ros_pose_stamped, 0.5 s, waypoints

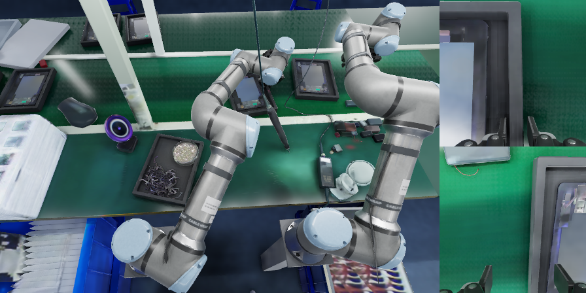R 785 -662 130, 19 3 -98, 13 99 5, 67. L 768 -261 27, 24 3 -97, 14 -99 0, 25. Camera -142 43 936, 52 -3 -85, -6 -100 0
right_pose: {position: {x: 0.7847, y: -0.6623, z: 0.1295}, orientation: {x: 0.065, y: 0.993, z: 0.020, w: 0.093}}
right_gripper: {position: 0.0666}
left_pose: {position: {x: 0.7677, y: -0.2610, z: 0.0275}, orientation: {x: -0.990, y: -0.070, z: -0.121, w: 0.009}}
left_gripper: {position: 0.0247}

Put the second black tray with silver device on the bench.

right_pose: {position: {x: 0.7850, y: -0.6620, z: 0.1294}, orientation: {x: 0.067, y: 0.993, z: 0.022, w: 0.092}}
right_gripper: {position: 0.0662}
left_pose: {position: {x: 0.7682, y: -0.2604, z: 0.0268}, orientation: {x: -0.990, y: -0.071, z: -0.121, w: 0.008}}
left_gripper: {position: 0.0000}
